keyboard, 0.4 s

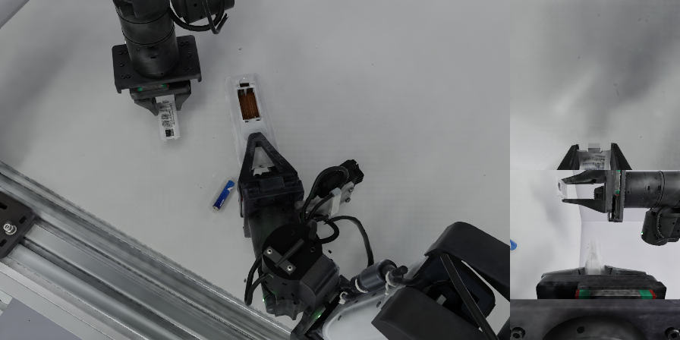R 7 604 353, -19 2 98, 0 -100 2, 22. L -115 649 450, 1 100 -3, 98 0 18, 23. Camera 703, 1 88 47, 100 -1 0

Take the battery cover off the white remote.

R> a1 f2 x22 L> a1 f12 s1 x11
